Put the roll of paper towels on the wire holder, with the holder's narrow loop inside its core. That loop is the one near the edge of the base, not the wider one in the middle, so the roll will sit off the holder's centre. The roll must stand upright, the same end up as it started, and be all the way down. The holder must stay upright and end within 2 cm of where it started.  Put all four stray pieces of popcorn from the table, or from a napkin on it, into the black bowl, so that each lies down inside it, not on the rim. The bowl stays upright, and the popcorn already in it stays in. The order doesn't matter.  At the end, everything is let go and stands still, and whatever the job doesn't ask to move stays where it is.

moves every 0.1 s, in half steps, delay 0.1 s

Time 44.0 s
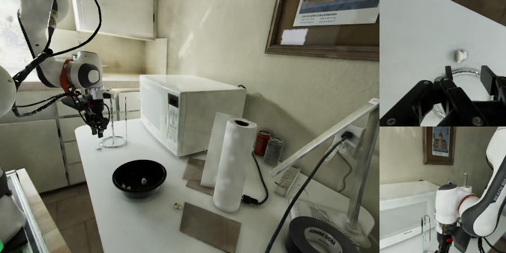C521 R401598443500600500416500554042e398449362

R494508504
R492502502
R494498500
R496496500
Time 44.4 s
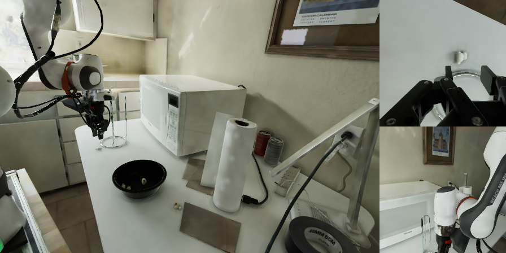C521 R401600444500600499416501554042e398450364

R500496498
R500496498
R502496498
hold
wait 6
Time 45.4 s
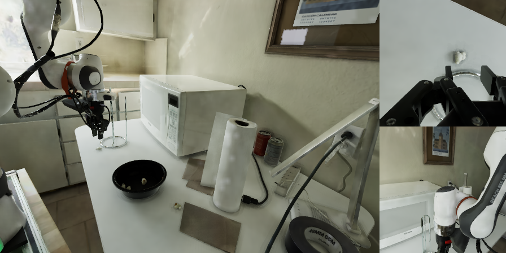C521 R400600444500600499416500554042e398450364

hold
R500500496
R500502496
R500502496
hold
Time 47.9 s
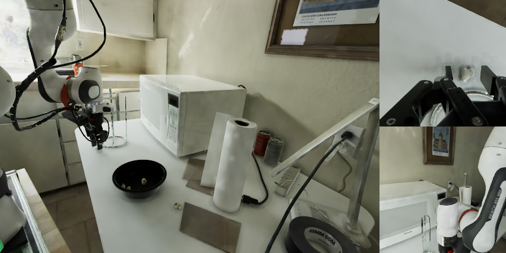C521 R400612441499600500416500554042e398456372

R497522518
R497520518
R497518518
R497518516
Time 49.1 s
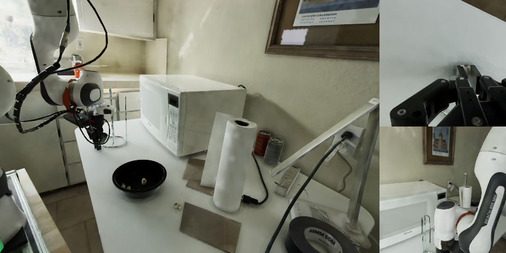C521 R399615444500600500416500554012e398458376

R504500496498500500488
R504500496
R504500496
R504500496
R504500496
R504500496
R504500496
R504500496
R504500496
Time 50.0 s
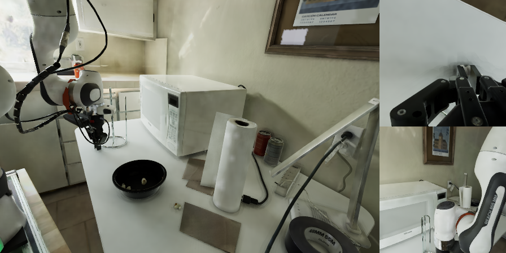C521 R399615444500600500416500554012e398458376

R504500496
R502500496
R502500496
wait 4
R498496498
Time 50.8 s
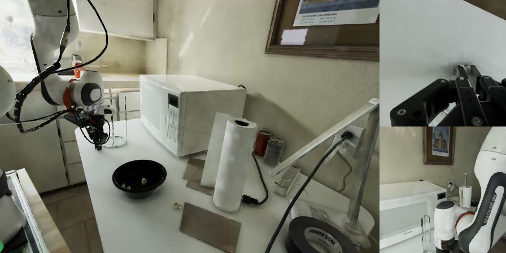C521 R400615444500600499416500554012e398458376

R498492498
R498474498
R498456498
R496428500
R494402504
R517382481504498498490
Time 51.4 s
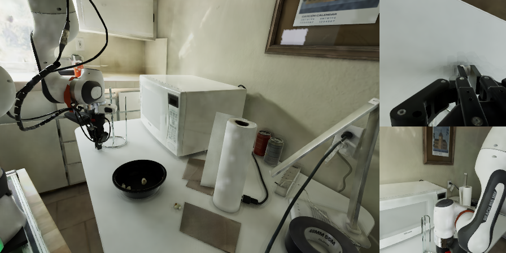C521 R400613443500600497416501555012e398456373

R542372454
R561392431
R570416418
R568438416504496500490
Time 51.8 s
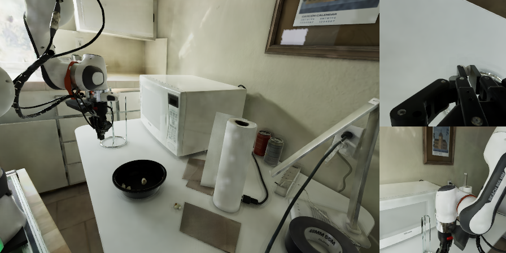C521 R407599440501600497417502555012e399449362

R545458436504494502490
R541464440504494502490
R543468440504494502490
R553468435504494502490
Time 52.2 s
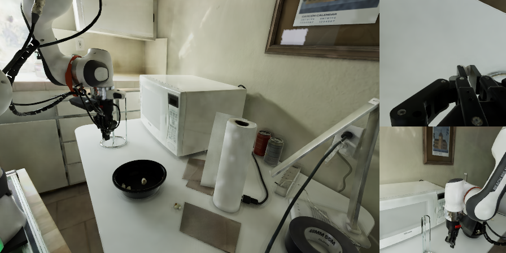C521 R417595430501600496416502554012e401445352

R543470448504496502490
R545470446506496502490
R547470443506496502490
R555472437506496502490
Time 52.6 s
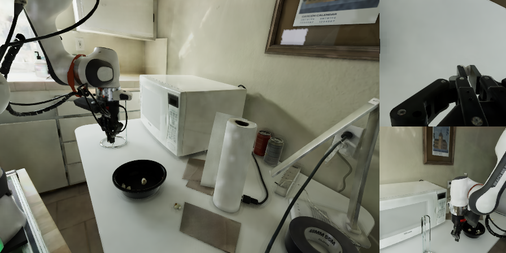C521 R426593422500600496416502554012e403443347

R543474450506498500490
R545476448506498500490
R545480446506498500490
R553482439506498502490
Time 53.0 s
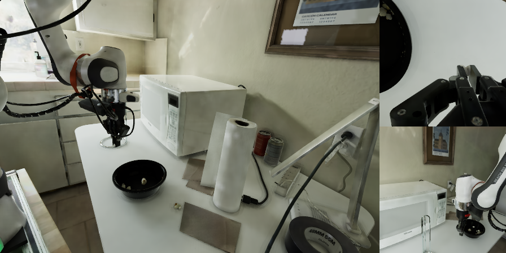C521 R434592413500600496416502554012e404442342

R544482452508498502490
R546488452508498500490
R548494451508498500490
R553500447508498500490
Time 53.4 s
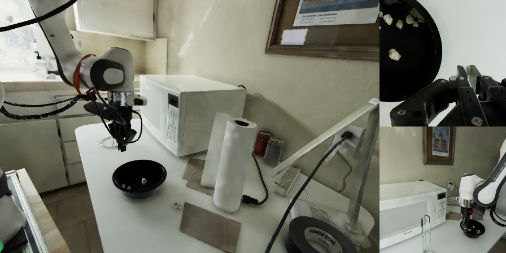C521 R443592405498600495416502555012e406442338

R544500460510498497490
R546510464512498497490
R546522464512498495490
R552536459512498495490
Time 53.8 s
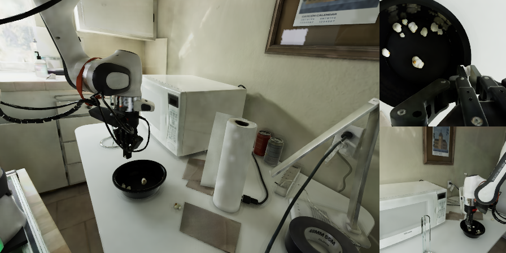C521 R450594396498600495417501555012e408442337

R543532472510498495490
R539548476508498496490
R539560480508498496490
R541572478508496496490
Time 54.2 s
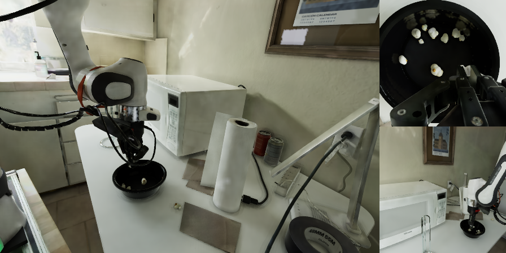C521 R456600390498600496417500555012e411443340

R537562482508496494490
R532550490506496494490
R526536501506496492490
R525522511506496492490
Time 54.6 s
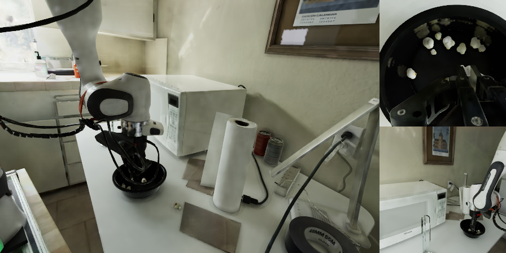C521 R459609384497600497416499555012e416446349

R523516515506498492490
R521506515506498494490
R519502515506498494490
R517498515506500494531
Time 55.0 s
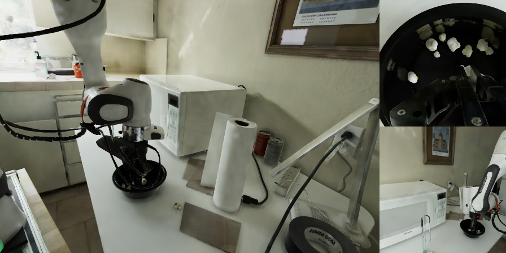C521 R460612384497600497416499554012e418448353

R515496515508500494531
R515494517508500494530
R515494515506500494521
R513496511504500494512
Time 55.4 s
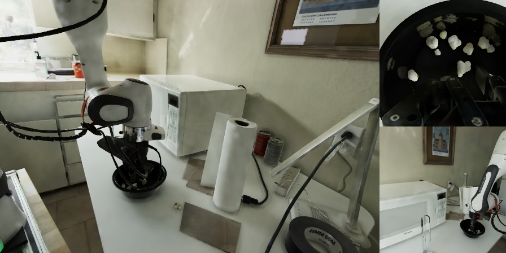C521 R461612385498600498416499554035e418449353

R506498508
R502498504
hold
hold
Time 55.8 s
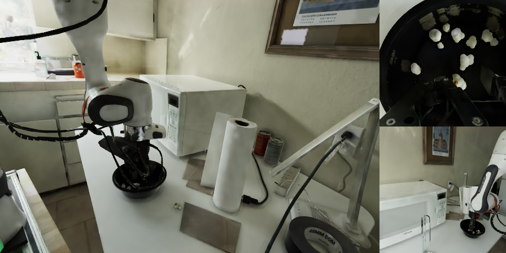C521 R463611386500600500416500554042e418449353

hold
hold
hold
hold
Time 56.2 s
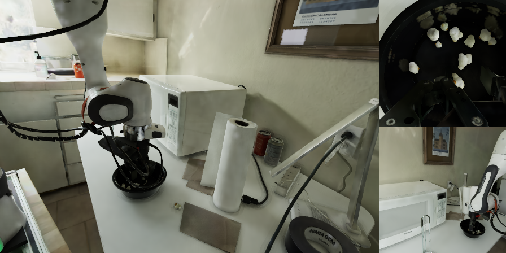C521 R462611386500600500415500553042e418449353

R502482496
R502464496
R498416498
R492372502
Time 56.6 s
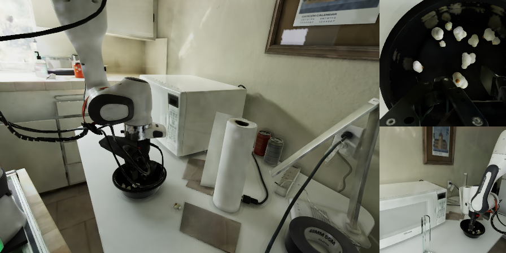C521 R464610386502600499415502553042e417448352

R482384501
R478410499506502506500
R476448491504502506500
R475476487
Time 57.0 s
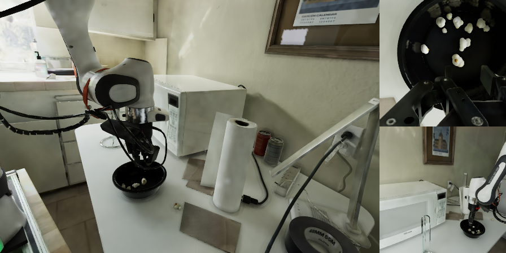C521 R465597388502600500415502553042e412443339

R479490487
R485492489
R490492493
R496490496
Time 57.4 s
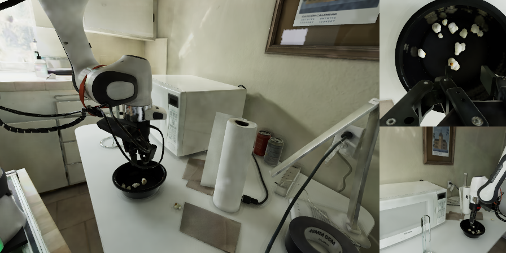C521 R463596386501600500415501553042e410442335

R498492498
R500494498
hold
hold
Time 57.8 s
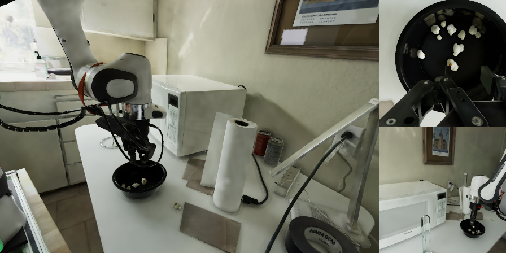C521 R462595386500600500415500553042e410442333

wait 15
R506502500e502500506
R518502491e504502506
R537502478e506502508
R558502461498498498500e510504507
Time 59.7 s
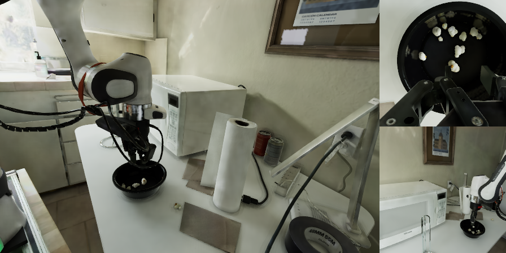C521 R463595385500600499416500554042e410442333

R579502446e516504509
R592502429498498496500e523506511
R600504415e527508511
R605506398e532508508
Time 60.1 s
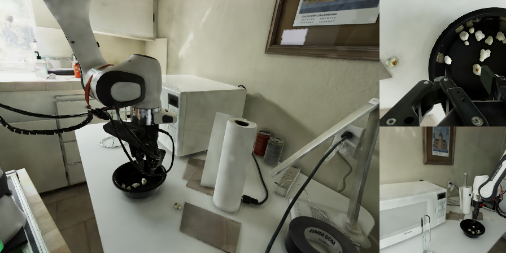C521 R473595376501600498416501554042e412442333

R604508386498498498500e538510506
R602512377e544512502
R594514373500498500500e550514493
R583516372e553516485
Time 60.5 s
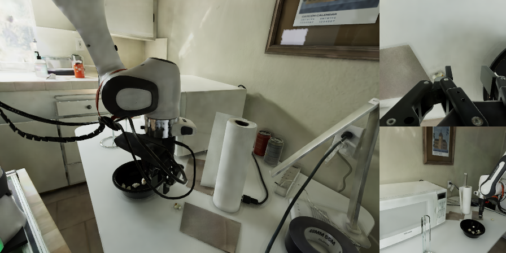C521 R487596357501600497416503554042e416443332

R575516370502496502500e555516477
R567516370e553516471
R558516381506496502500e548516469
R547516401506498502500e542514470
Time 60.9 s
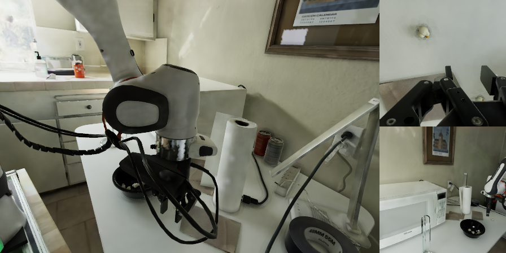C521 R497598335500600496416502554042e422445328

R536514424506498502500e535514474
R529512446506498500500e527512479
R521508471506496500500e519508485
R516504493e514506493
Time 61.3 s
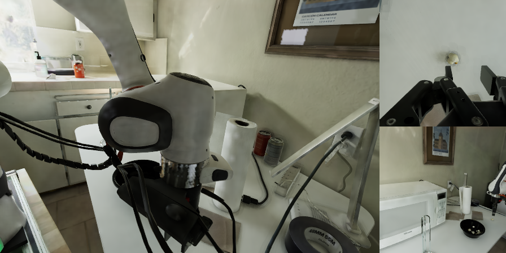C521 R501599321499600497416501554042e426446324

R512502507
R513500513
R511500513
R511500511
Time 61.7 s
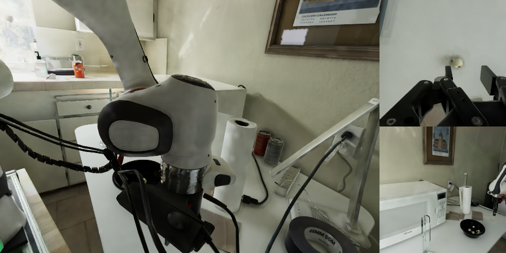C521 R501600320499600498415500553042e427446323

R511500511
R509500510
R506500506
R504502502
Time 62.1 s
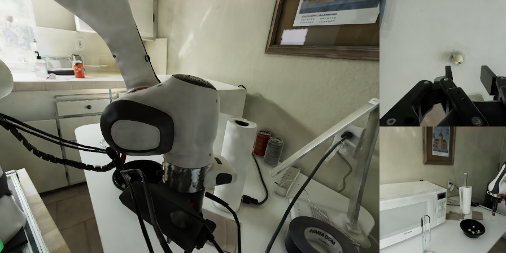C521 R502600321500600499415500553042e428447323

hold
hold
hold
hold
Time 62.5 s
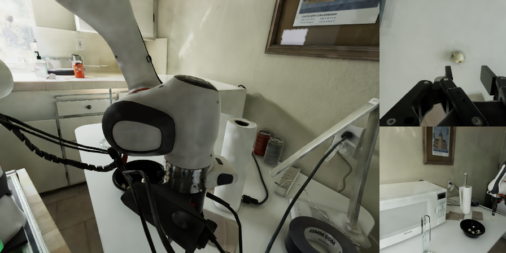C521 R503600321500600500415500553042e429447323

hold
R500522498
R500542496
R502556496
R502554496
R504550498
R506540498
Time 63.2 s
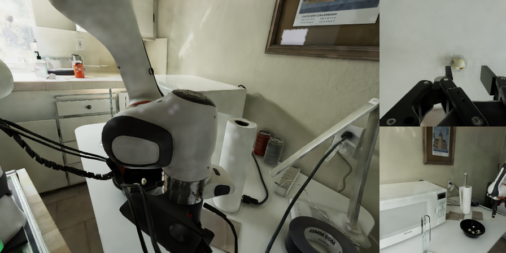C521 R502606321499600500415499553042e434449323

R508532500
R506528500
R506524500
R506522500
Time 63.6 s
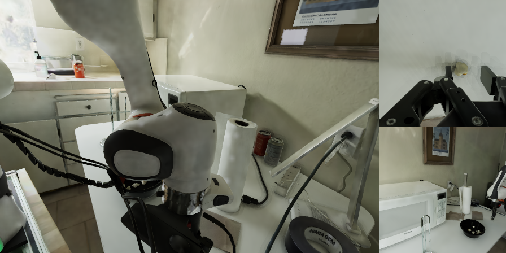C521 R502611320499600500415499553042e438452323

R504522500
R504518500
R504514500
R504508500
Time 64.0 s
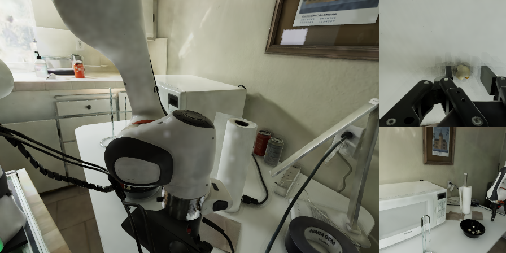C521 R502614320499600500415499553042e441454323

R504504500
R504502500
hold
hold
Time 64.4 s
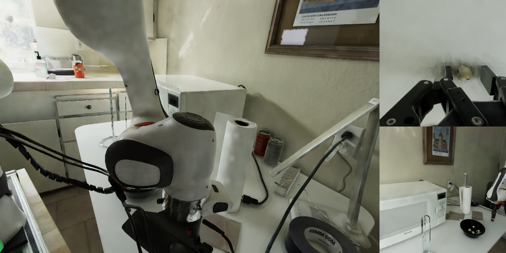C521 R502615320499600500415500553042e442454323

hold
R500500502500500500460
R498500502500500500460
R498500502500500500461
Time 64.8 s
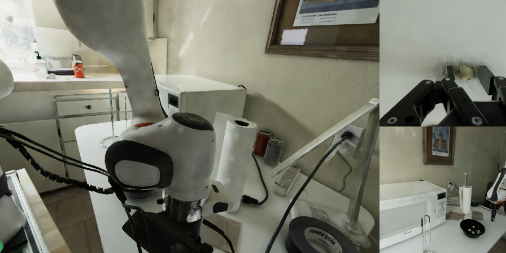C521 R503615320500600500415500553034e442455323

R498500500500500500470
R498500500500500500480
R498500500500502500487
R498500500500502500487
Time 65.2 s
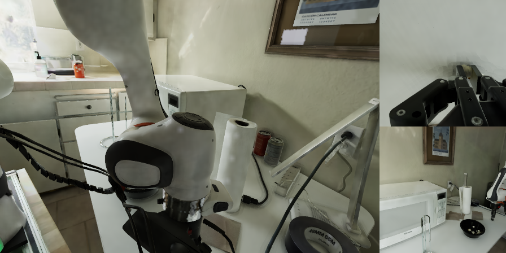C521 R503615321500600500415500553013e441454323

R498500500500500500487
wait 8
R498496500
R498492500
R498474500
R498456500
R483420527498512500490
R467388552496524500490
R450390577496530502490
R440402587496530502490
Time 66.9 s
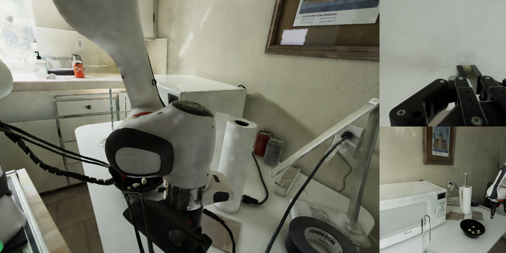C521 R503608324501600499419501558013e436451324

R432422586496528500490
R443446557496522502490
R445460555498522502490
R445466559498522502490
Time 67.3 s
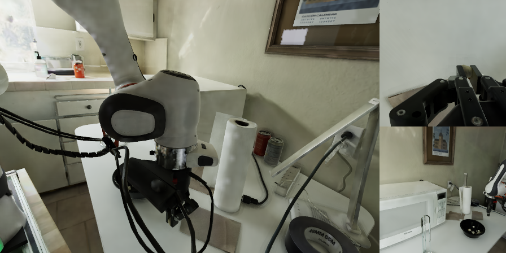C521 R496599337502600499426502567013e424445328

R442470571498524502490
R451472561498518502490
R449472565498518502490
R449472567498520500490
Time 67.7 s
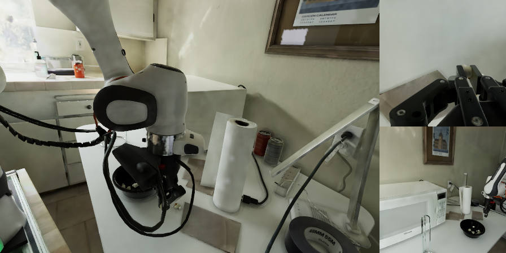C521 R490598346502600500433501574013e418443329

R444472575498524500490
R451474561498518500490
R451476563498520502490
R451478563498522502490
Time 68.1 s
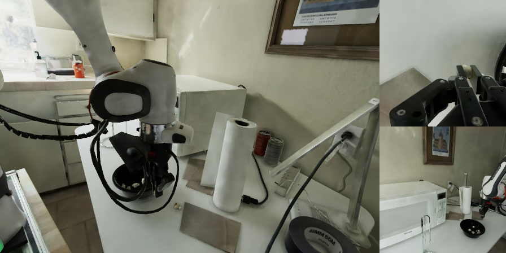C521 R484596357502600500439501579013e414442331

R446482573498526502490
R453482561498522502490
R455494564500524502490
R459504566500528502490
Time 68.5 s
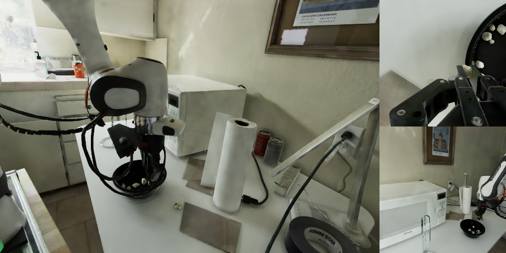C521 R478596367502600500447501585013e412442333

R458514574500534502490
R467514562500526502490
R481538557500524502490
R495558552500526502490
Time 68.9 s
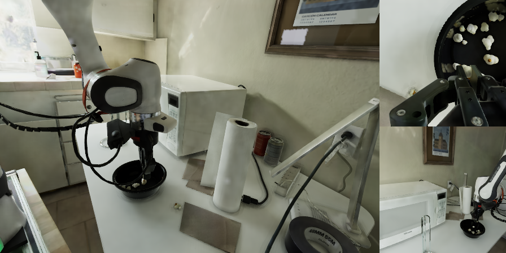C521 R471598376501600500458500591013e413443335

R503578554500528502490
R506568548498522504490
R512560537498516504490
R517546527498512502490
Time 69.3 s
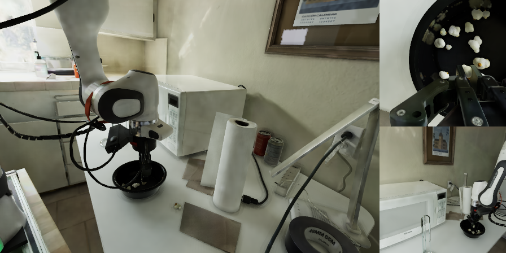C521 R469606382500600501468500595013e422446339

R519532519498510500490
R517524515498508500490
R515514511498506498490
R513508509
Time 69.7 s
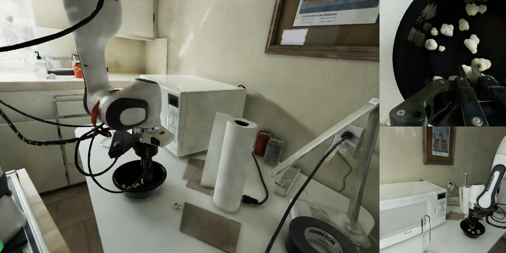C521 R470611384499600501472499596013e428449342

R512502505498502498529
R512500505498502498529
R512500505498502498528
R512500505498502498520
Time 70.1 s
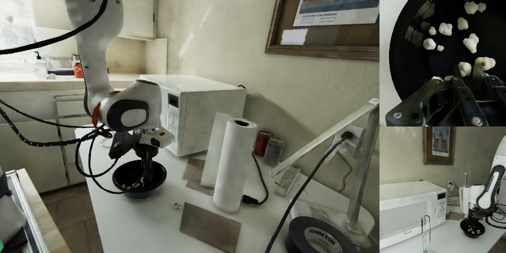C521 R470612384499600501473499596027e429450343

R508500504496502498511
R504502502
hold
hold
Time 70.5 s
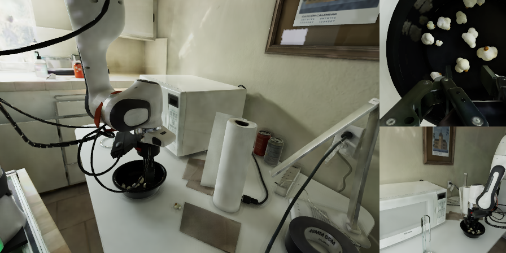C521 R472612385501600500474500596043e429450344

hold
R500498496
R500498496
hold
